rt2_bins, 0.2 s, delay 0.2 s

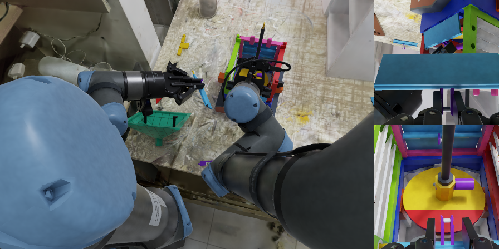R 550 -5 171, 67 -5 -74, -9 -100 0, 26. L 463 141 277, 43 -79 -44, 86 51 -8, 13. Camera 91 7 885, 36 21 -91, 23 -96 -13

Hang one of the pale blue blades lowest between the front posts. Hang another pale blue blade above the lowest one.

0 124 126 136 129 126 131 179 130 122 125 133 135 134 255
